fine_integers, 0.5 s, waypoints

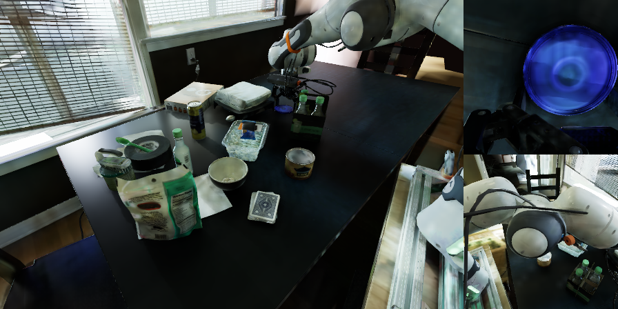R 621 -466 0, 0 -1 -100, 100 3 0, 87. Camera 192 502 480, 51 -63 -59, -79 -61 -4
62098,-46614,-33,21822,22573,-104,8750

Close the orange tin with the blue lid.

62019,-46416,150,21864,22607,38,8780
